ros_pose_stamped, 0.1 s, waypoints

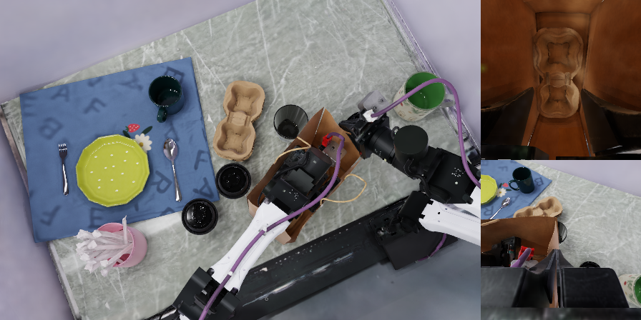R 247 -179 306, 86 34 -38, 37 -93 0, 3. L 187 -72 142, 21 -46 -86, -91 -42 0, 74. Camera 66 139 1309, 20 -8 -98, -42 -91 -1
right_pose: {position: {x: 0.2468, y: -0.1789, z: 0.3064}, orientation: {x: -0.814, y: -0.158, z: -0.549, w: 0.104}}
right_gripper: {position: 0.0030}
left_pose: {position: {x: 0.1874, y: -0.0717, z: 0.1421}, orientation: {x: 0.813, y: -0.519, z: 0.221, w: 0.143}}
left_gripper: {position: 0.0743}

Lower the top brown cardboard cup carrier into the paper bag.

right_pose: {position: {x: 0.2465, y: -0.1789, z: 0.3062}, orientation: {x: -0.814, y: -0.159, z: -0.549, w: 0.104}}
right_gripper: {position: 0.0008}
left_pose: {position: {x: 0.1871, y: -0.0681, z: 0.1463}, orientation: {x: 0.815, y: -0.520, z: 0.215, w: 0.142}}
left_gripper: {position: 0.0750}
